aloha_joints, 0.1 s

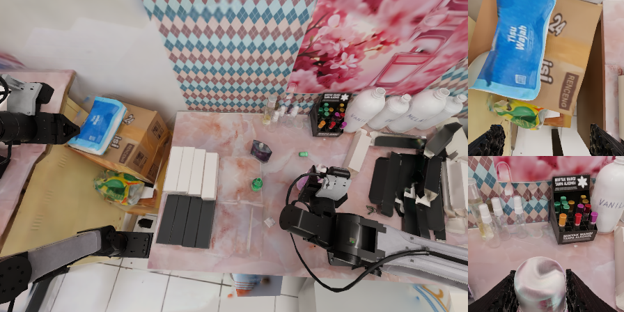R joints 74 73 47 -44 73 67, 220 -226 198, 94 -18 -28, -18 -98 3, 34. L joints 12 77 99 -85 6 11, 274 441 301, 46 0 -89, -1 -100 0, 59. Camera 50 -2 712, 37 3 -93, 4 -100 -2
[0.207, 1.343, 1.724, -1.479, 0.106, 0.190, 0.63, 1.285, 1.266, 0.823, -0.770, 1.272, 1.170, 0.37]

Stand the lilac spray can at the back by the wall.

[0.207, 1.343, 1.724, -1.479, 0.106, 0.190, 0.64, 1.286, 1.252, 0.824, -0.757, 1.293, 1.169, 0.00]
